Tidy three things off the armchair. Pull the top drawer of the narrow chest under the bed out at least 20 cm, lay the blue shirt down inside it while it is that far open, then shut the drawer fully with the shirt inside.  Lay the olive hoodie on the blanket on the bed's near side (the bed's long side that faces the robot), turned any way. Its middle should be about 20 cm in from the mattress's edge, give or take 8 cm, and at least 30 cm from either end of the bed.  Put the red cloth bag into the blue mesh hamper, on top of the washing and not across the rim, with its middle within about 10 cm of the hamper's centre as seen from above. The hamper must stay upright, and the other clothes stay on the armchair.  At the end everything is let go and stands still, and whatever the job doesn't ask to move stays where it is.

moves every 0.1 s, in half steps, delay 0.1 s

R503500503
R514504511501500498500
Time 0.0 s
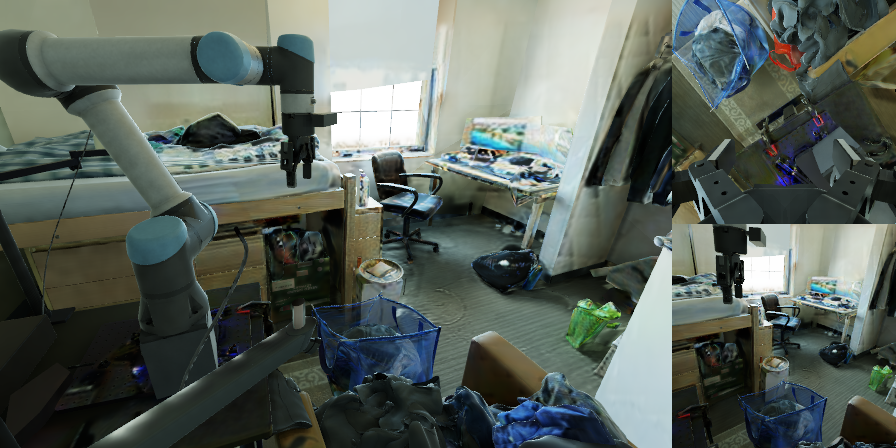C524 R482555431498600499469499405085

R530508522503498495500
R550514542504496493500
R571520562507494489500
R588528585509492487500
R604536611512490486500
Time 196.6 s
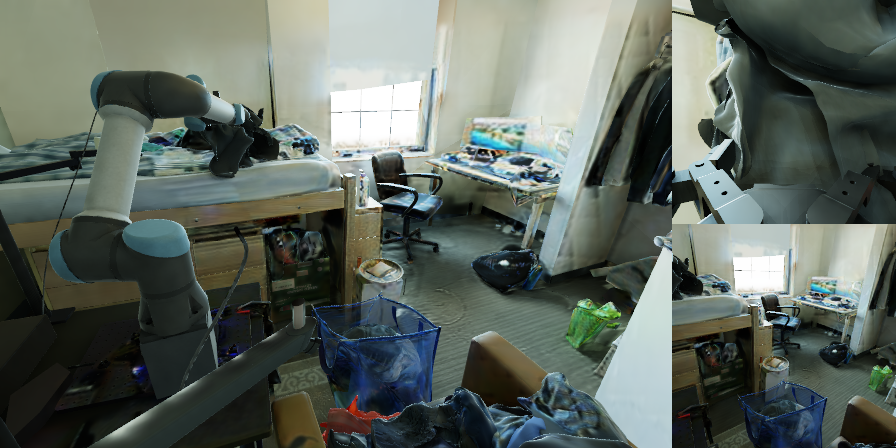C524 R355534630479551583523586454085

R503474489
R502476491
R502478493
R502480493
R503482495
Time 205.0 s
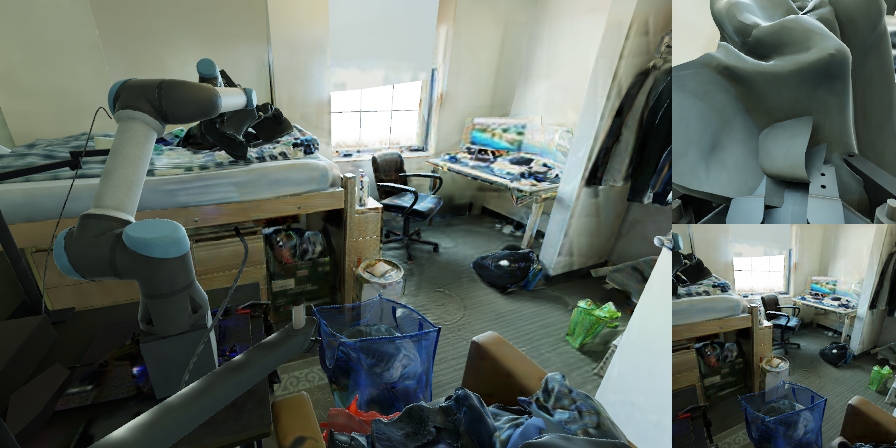C524 R371517640484548586564571472017

R535486521508488471490
R535484519509488472490
R533484519509488472490
R530486518509490474490
R528486517508490477490
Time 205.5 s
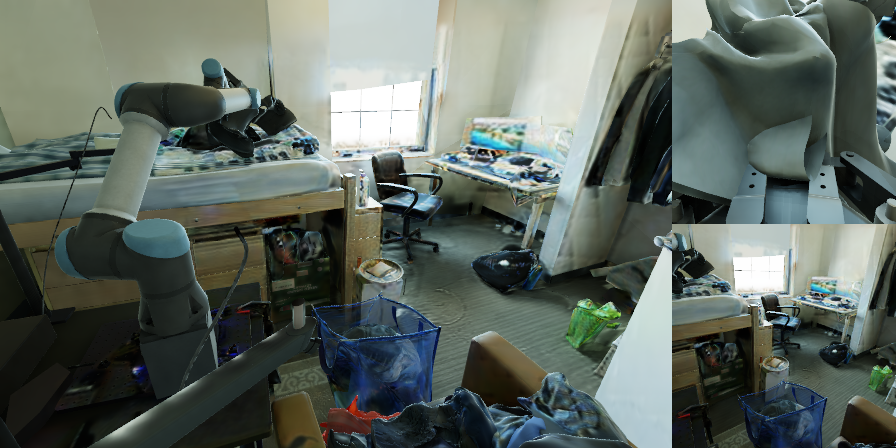C524 R376517643485547587576562479017

R525486515506490479490
R525486513507492481490
R522488512506492484490
R519488509506494486490
R517488508504494486490
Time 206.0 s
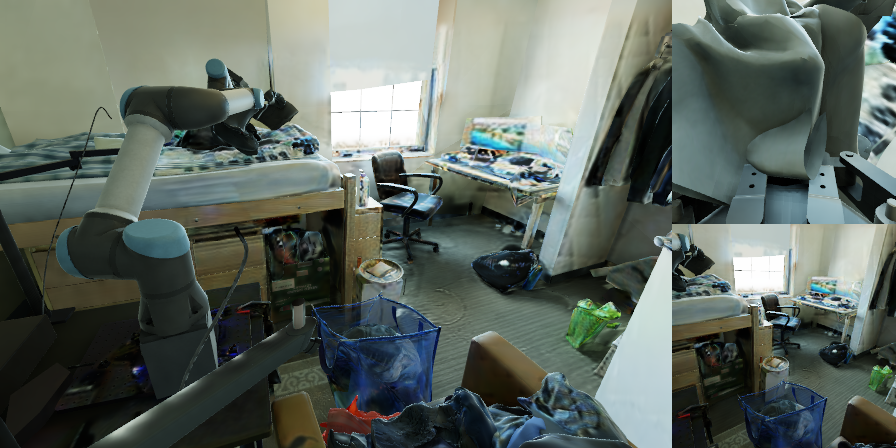C524 R379516645486546588583554485017

R515488508505496488490
R514488506505496488490
R514490506505496490490
R514490506503496491490
R512490505503496491490
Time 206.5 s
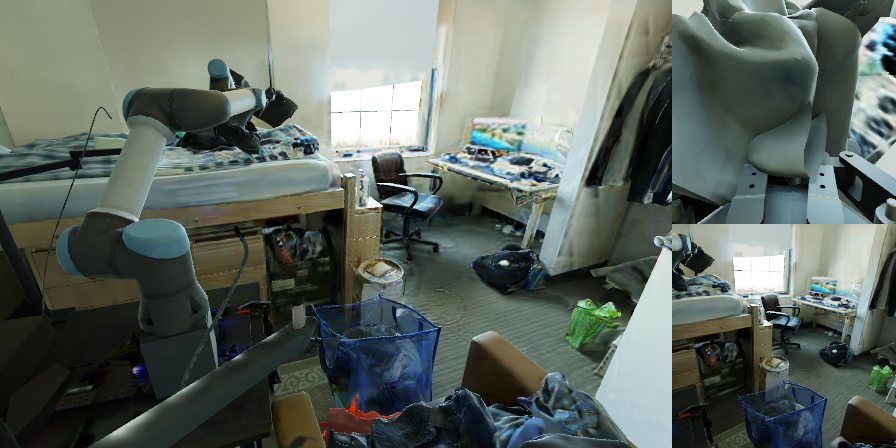C524 R381516646487545588586549488017

R512488505504496493490
R510488505504496493490
R509488503504496493490
R509490503502498493490
R509490503502498493490
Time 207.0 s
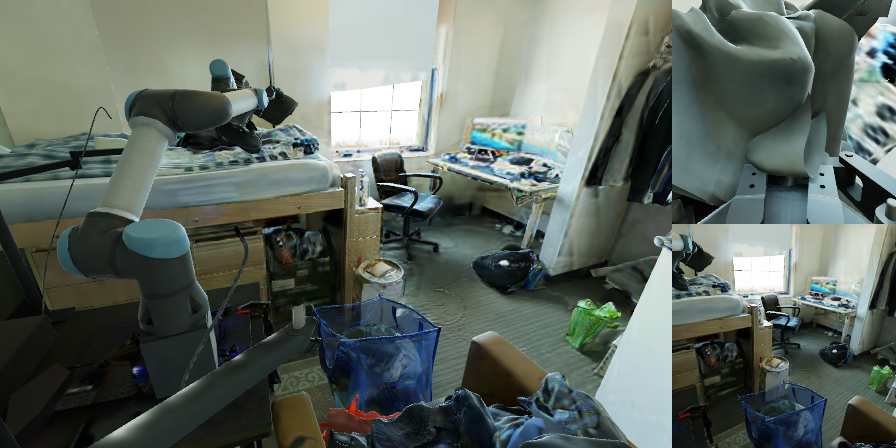C524 R382515647487545588588546490017

R509490503502498493490
R509490503502498493490
R509490503502498493490
R509490503504498493490
R510490505505498494490
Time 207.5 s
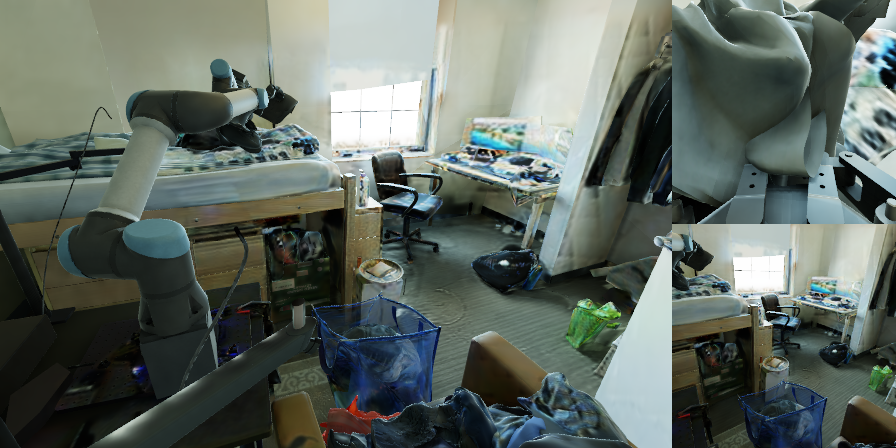C524 R383515648487545588590542492017

R509490503503498495490
R507490502
R506490500
R504490501
R504490499
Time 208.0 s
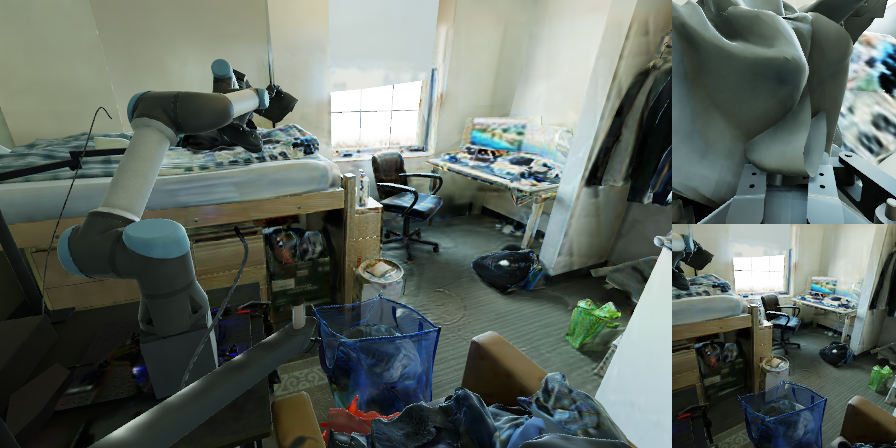C524 R384515648487544589591540493016

R502492499
R502494499
R500496500
hold
hold
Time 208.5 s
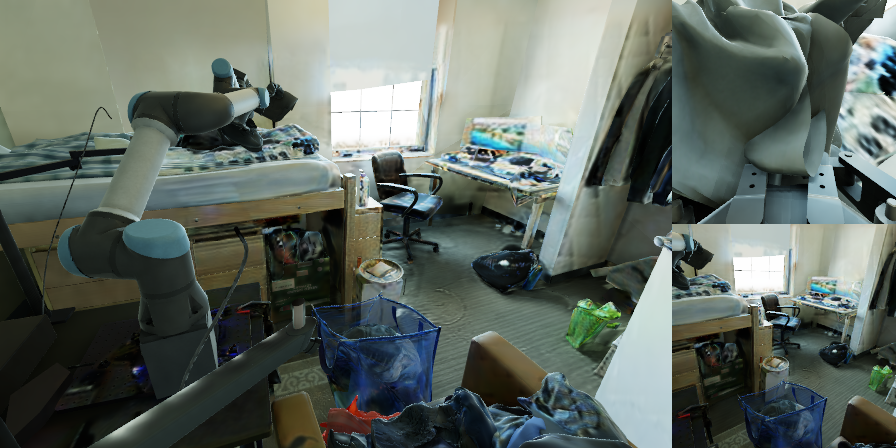C524 R385514648487544589591540493016

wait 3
R498510499
R496520499
R495524497
R493526498
R493524496
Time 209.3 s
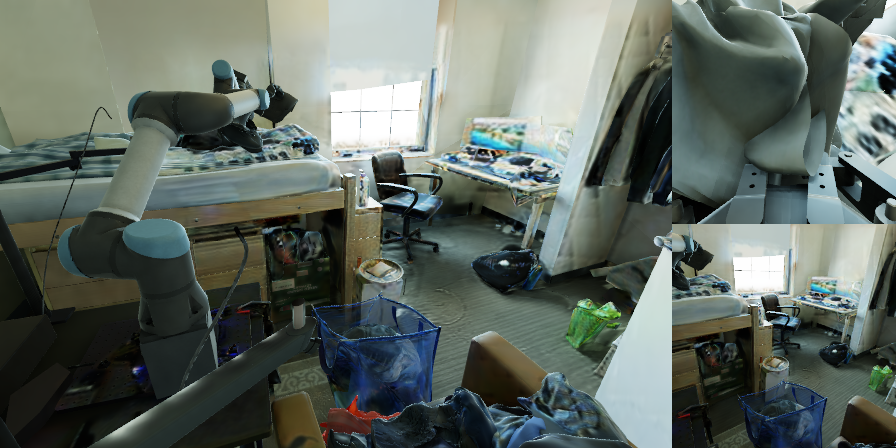C524 R385516648487544589591540493016

R490520495
R492516494
R492512494
R491508492
R491506492
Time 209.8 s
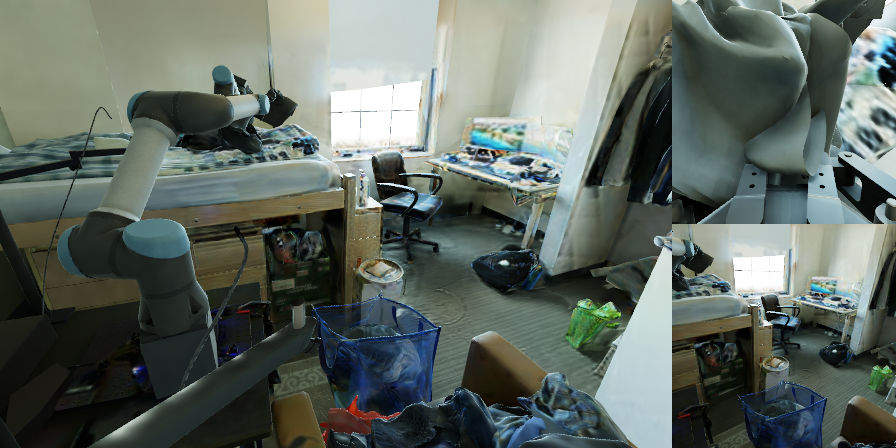C524 R384521648487545589591540493016

R492504494
R492506494
R492506494
R494506495
R496506495
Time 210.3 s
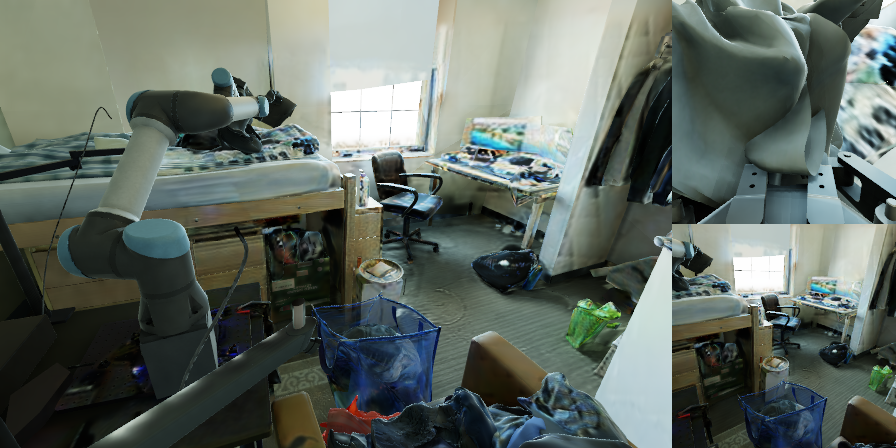C524 R383522648487544589591540493016

R496506495
R497506497
R497506497
R497506497
R497506497
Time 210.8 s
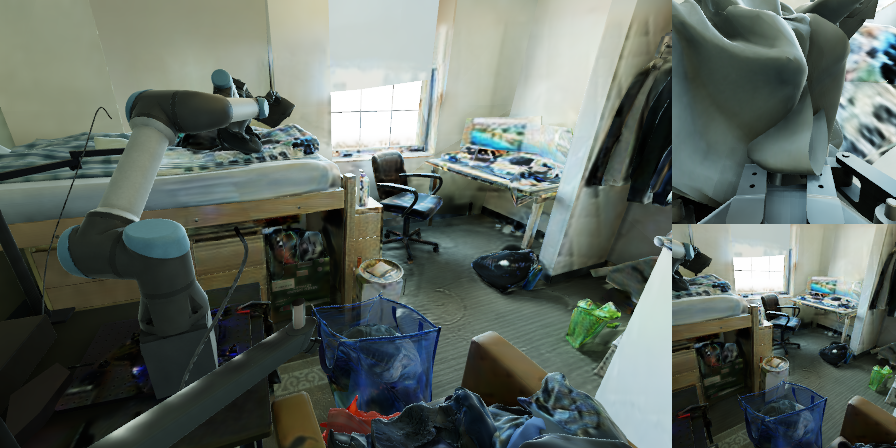C524 R383523648487544589591540493016

R497508497
R497508497
R497508497
R497506497
R499508496
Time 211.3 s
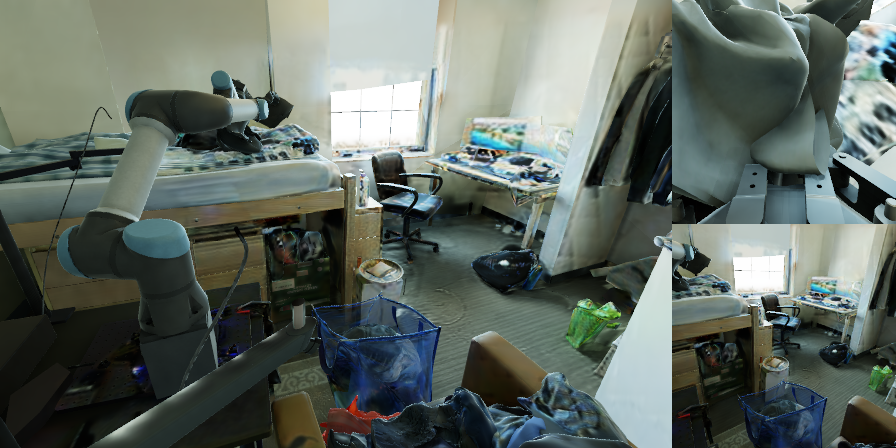C524 R383524648487544589591540493015

R499506496
R499506496
R499504496
R501504496
R501504496
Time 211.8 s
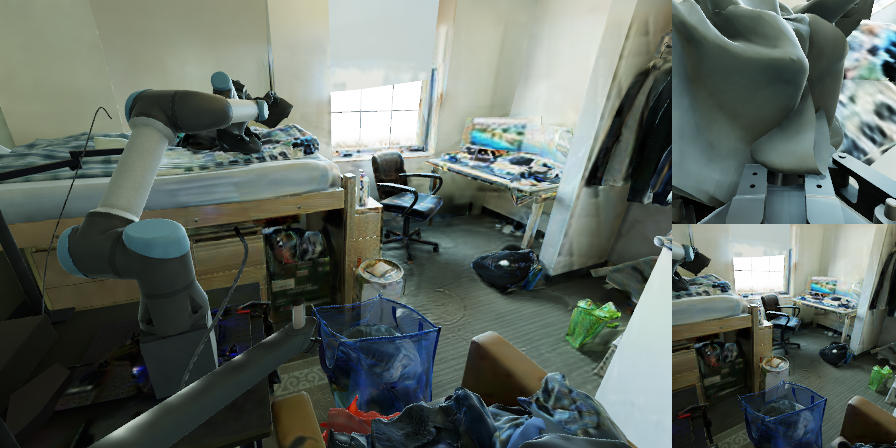C524 R382525648487544589591540494015

R501502498
hold
hold
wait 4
R498506499
R496508499
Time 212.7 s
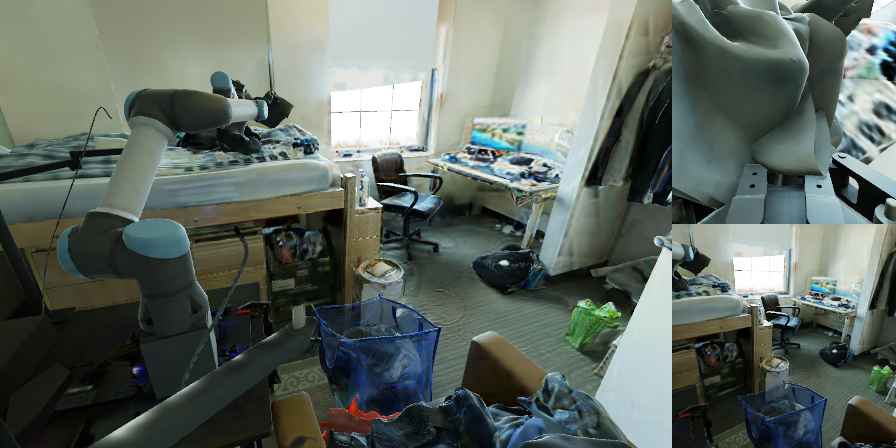C524 R382525647487544589591540493015

R496512499
R496512499
R496514499
R498514499
R498512499
R499512498
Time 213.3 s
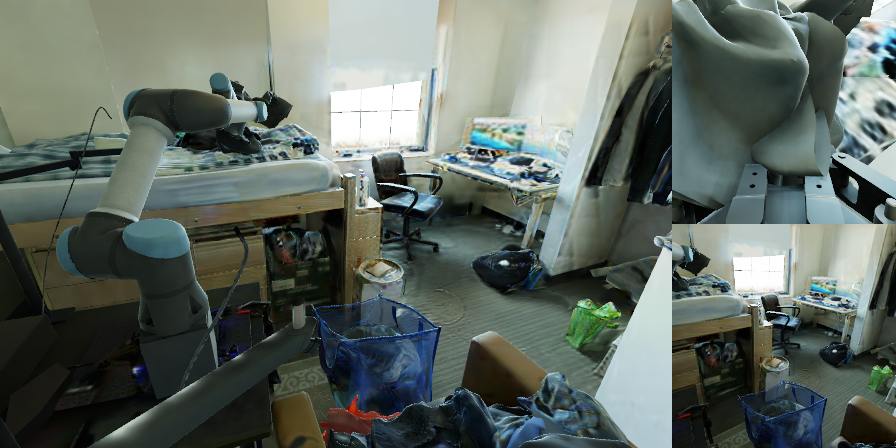C524 R381526647487544589591540493015

R500514500
R500514500
R500514500
R500514500
R502514499
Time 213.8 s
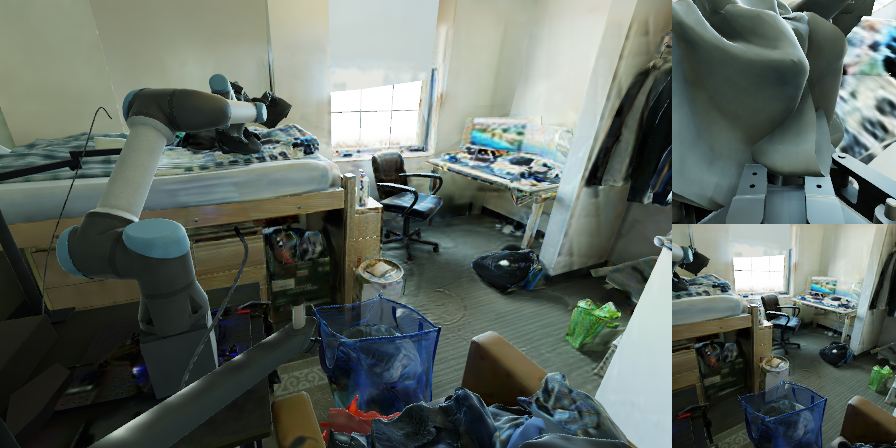C524 R381527647487544589591540494015

R502514499
R502516499
R502516501
R502516501
R502514501
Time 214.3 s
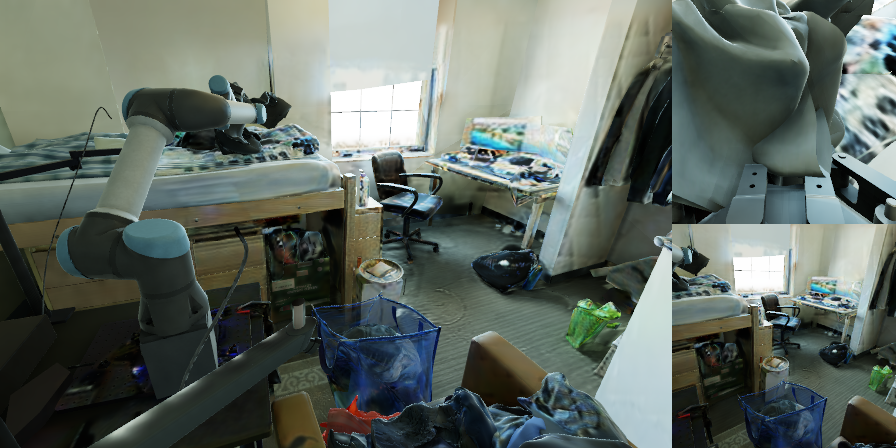C524 R380528646487544589591540494016

R502514501
R504512501
R505512503
R505510503
R505510503
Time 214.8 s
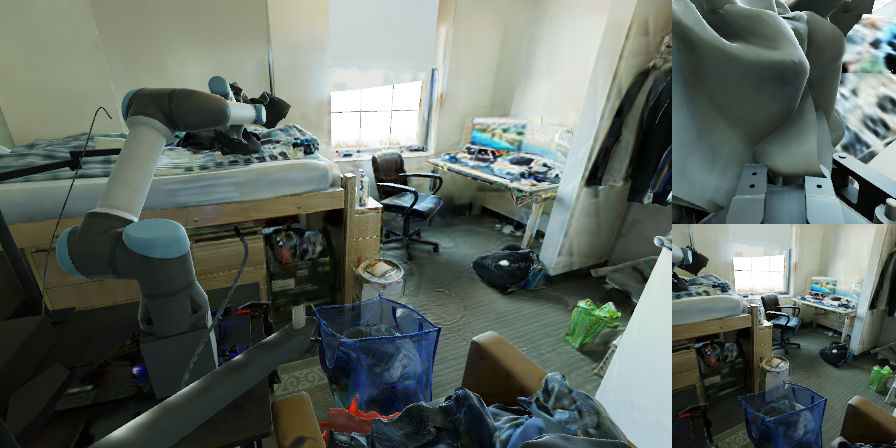C524 R380529646487544589591540494016

R505510503
R505510503
R505510503
R505510503
R505510503
R505510503
R505510503
R505510503
R512500505496502507490
R521492506492502517490
R528482509488502524490
R530480510487502525490
R533478511486502529490
R533478511484502532490
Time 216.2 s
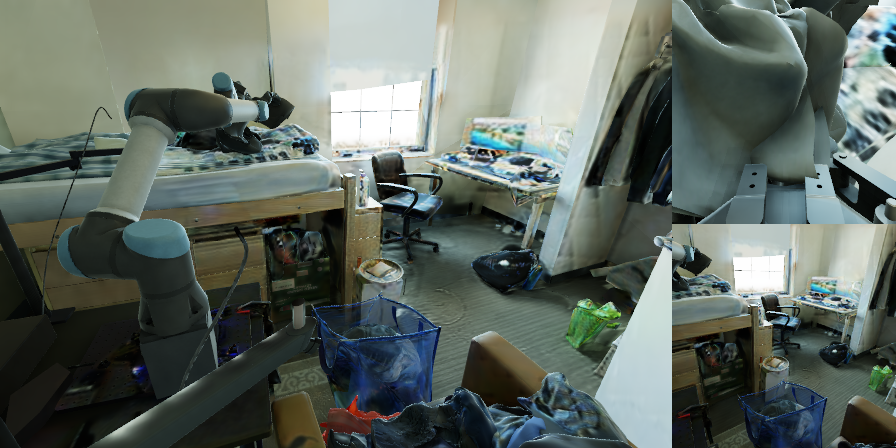C524 R382527647484546587588547491016

R535478513483502534490
R531482512486502529490
R528490510487502527490
R524496510488502524490
R522502510490502524490
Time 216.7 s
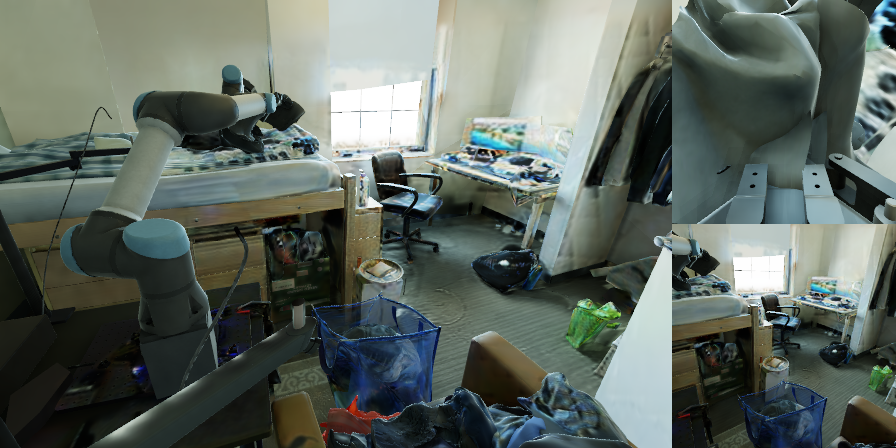C524 R386523648478550584580558486015

R521506508490502522490
R519508509492500521490
R519508509491500519490
R517510508492500517490
R515512508492500515490
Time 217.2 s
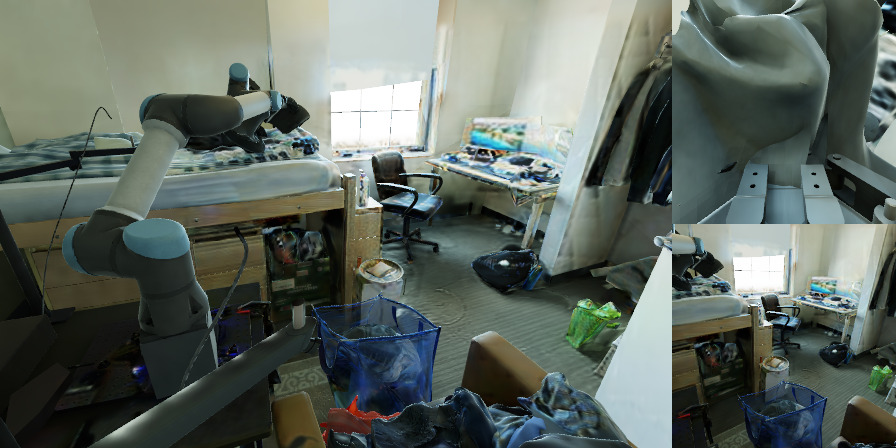C524 R389522648473551582572567482014

R512512507494500514490
R512514507495500512490
R511514507495500512490
R511514507495500510490
R511514507495500510490
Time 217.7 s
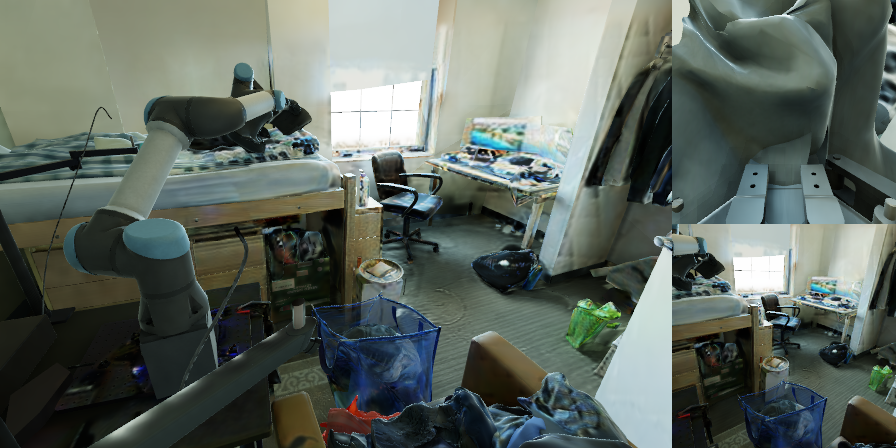C524 R391522649470551580568571480014

R509516508494500508490
R509516508496500507490
R508516506496500507490
R510516505497500509490
R510518505495500510490
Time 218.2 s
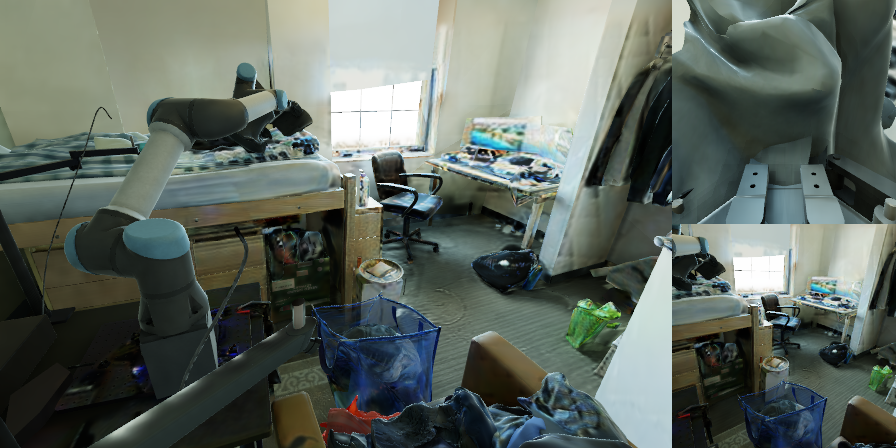C524 R392522649468551580565573479014

R511518507495500510490
R511518507494500508490
R509518508496500507490
R506518507495500506490
R506518505
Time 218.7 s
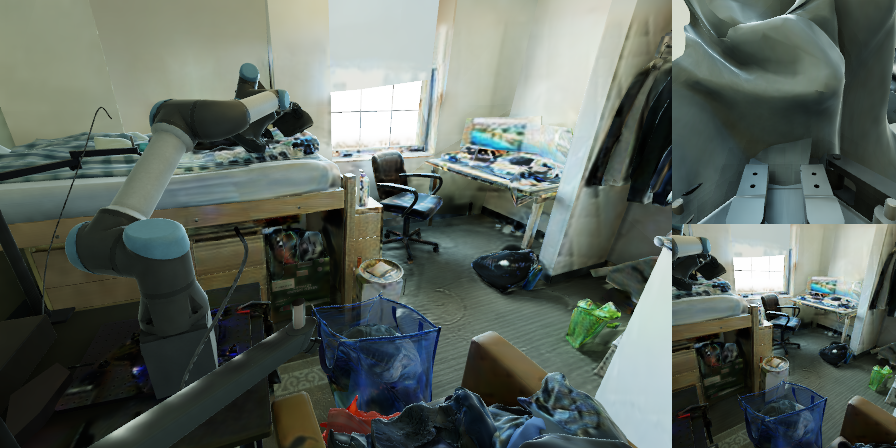C524 R393523650466551579562575477014

R504518505
R504518505
R504516505
R504516505
R503514503
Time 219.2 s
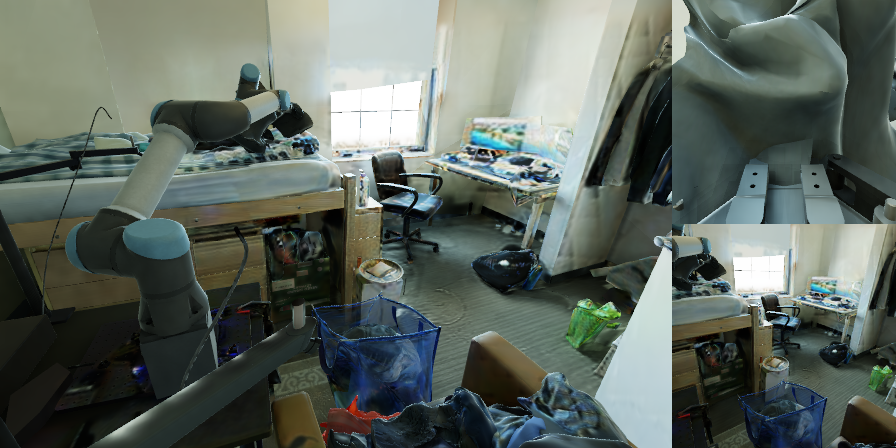C524 R393523650465552578561576477015

R503514503
R503514503
R503514503
R503514503
R503514503
R503514503
R503514503
R503514503
R492516500501500496490
R480520497502500493490
R471522494505498488490
R464520490506498486490
R459520489506496486490
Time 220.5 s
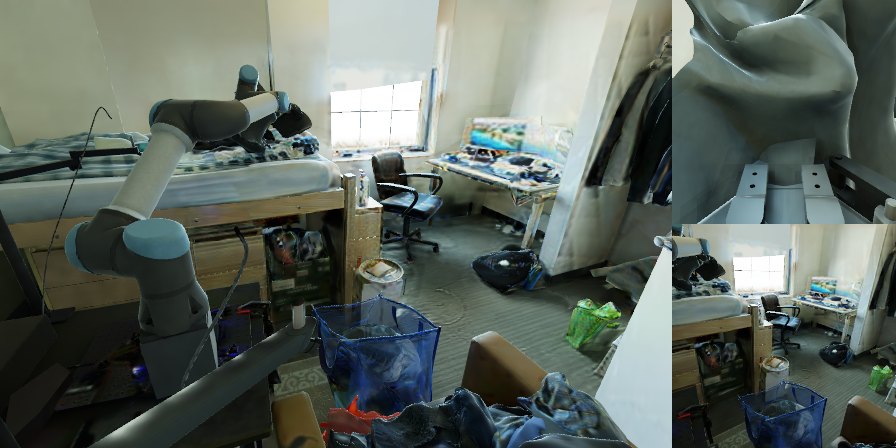C524 R392524650466552579562575477015

R459518487506496486490
R459520487506496486490
R458520485508496483490
R460520485508496483490
R460520485508496485490
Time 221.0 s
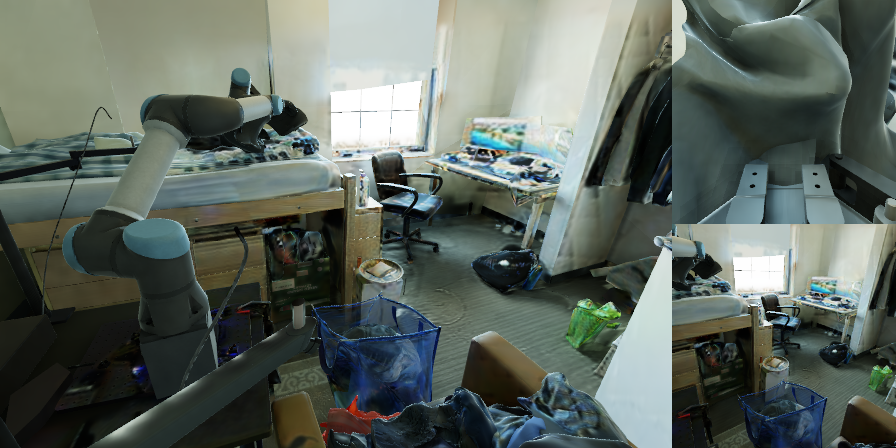C524 R386527648469551580568571481015

R462520484506498486490
R464518486507498488490
R469516486505498488490
R473514487505498488490
R476514488505498490490
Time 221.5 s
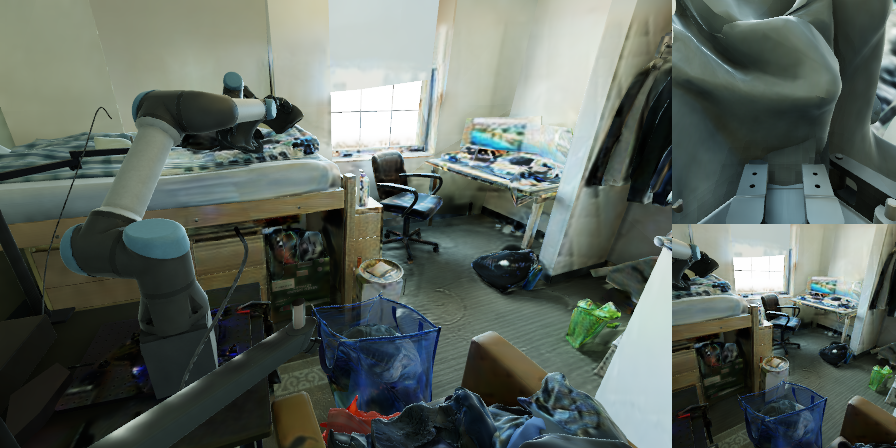C524 R381531646471551581573566485016

R478512490505498490490
R481510491506498492490
R481510491504498493490
R483508492504498493490
R486506494503498495490
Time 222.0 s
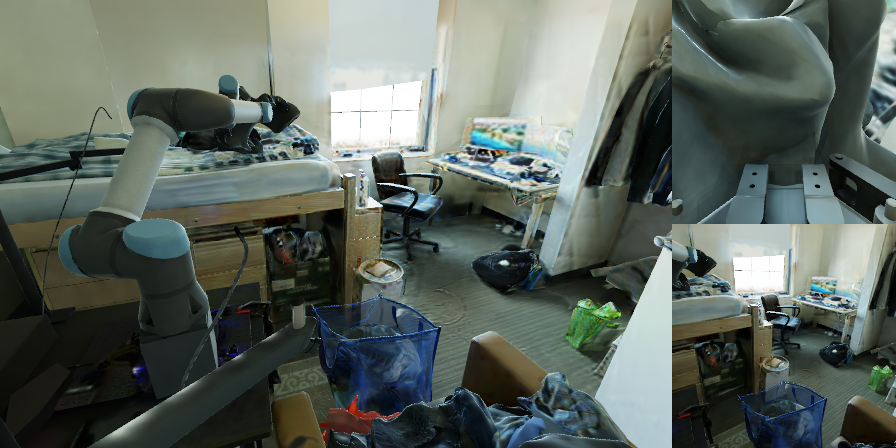C524 R378533645473550582577563487016

R488504493503498495490
R488502495503498495490
R490502495503498495490
R490502495503500495490
R490502495
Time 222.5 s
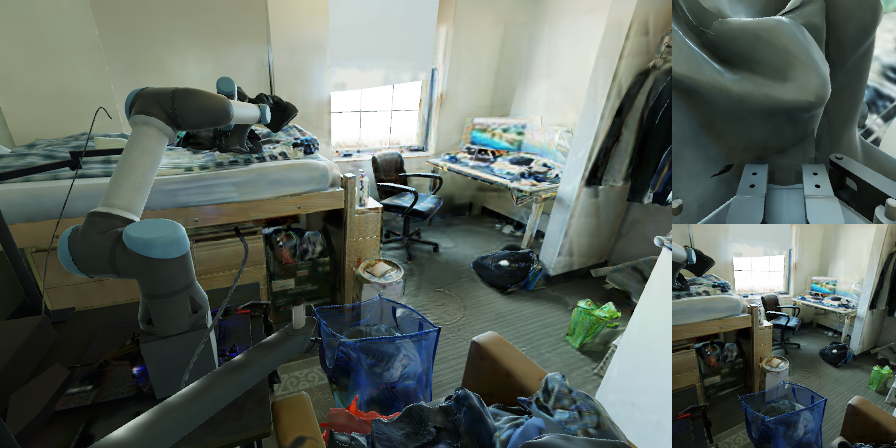C524 R376534644473550582578561488016

R492500494503500495490
R493500496
R493500496
R493498496503498497490
R493498496
